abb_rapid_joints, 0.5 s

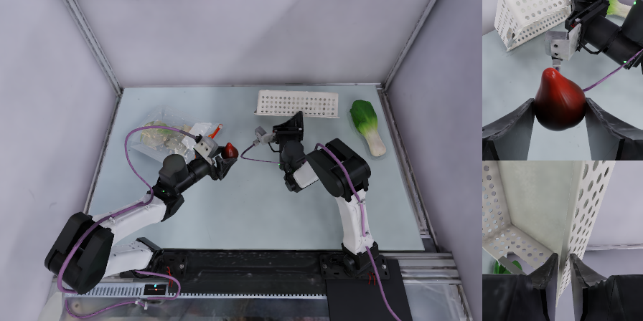R joints 32 124 48 83 34 -100, 473 -161 154, 99 -5 11, -11 11 99, 13. L joints -30 69 24 41 17 1, 298 73 191, 68 -73 -5, -73 -68 0, 49. Camera -171 9 958, 50 3 -86, 1 -100 -3
T_ROB_R: MoveAbsJ [31.7,124.4,48.2,83.2,34.3,-99.6], vmax, fine, tool0;
T_ROB_R: g_MoveTo 12.7;
T_ROB_L: MoveAbsJ [-30.5,69.2,23.9,41.2,16.7,1.4], vmax, fine, tool0;
T_ROB_L: g_MoveTo 48.9;

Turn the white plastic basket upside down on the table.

T_ROB_R: MoveAbsJ [33.0,122.6,43.7,85.8,36.9,-95.1], vmax, fine, tool0;
T_ROB_R: g_MoveTo 10.7;
T_ROB_L: MoveAbsJ [-30.5,69.0,24.1,40.8,16.7,1.4], vmax, fine, tool0;
T_ROB_L: g_MoveTo 42.5;
